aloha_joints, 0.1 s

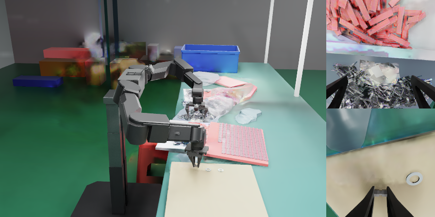R joints -69 72 80 -91 -68 55 71, 474 -409 42, 1 1 -100, 97 -26 1, 19. L joints 88 -49 -105 103 72 -39 -69, 488 214 44, -1 -1 -100, -100 9 1, 99. Torso joints 120. Base. Camera 416 -1746 811, -7 94 -34, 100 7 0
[1.535, -0.855, -1.833, 1.794, 1.261, -0.674, -1.207, 0.99, -1.201, 1.262, 1.392, -1.591, -1.189, 0.956, 1.245, 0.19, 0.120, 0.000, 0.000, 0.000]

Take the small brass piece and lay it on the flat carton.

[1.535, -0.855, -1.833, 1.794, 1.261, -0.674, -1.205, 1.00, -1.195, 1.262, 1.394, -1.591, -1.184, 0.956, 1.245, 0.06, 0.120, 0.000, 0.000, 0.000]
